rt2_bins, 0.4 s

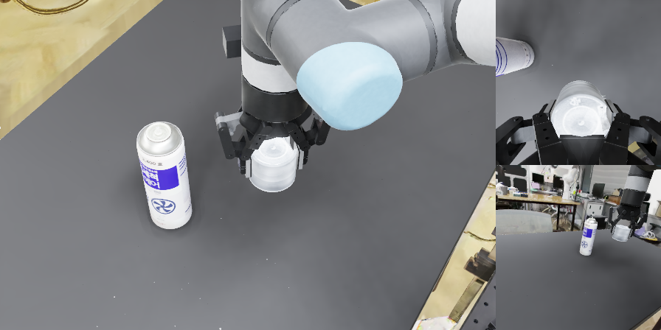R 447 -78 163, -1 1 -100, -65 -76 0, 55. Camera 157 344 800, 38 -49 -78, -79 -61 0

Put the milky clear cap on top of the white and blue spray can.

0 196 159 147 128 128 128 210
